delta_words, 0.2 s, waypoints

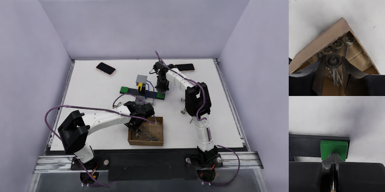R 109 884 585, 2 97 26, 99 2 -15, 0. L -55 846 340, -20 92 33, 62 -14 78, 31. Camera 926, 0 85 53, 100 0 0

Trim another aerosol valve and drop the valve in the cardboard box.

R down 11 tipnear 1 L right 10 up 5 away 8 tipaway 1 tipright 3 close 31
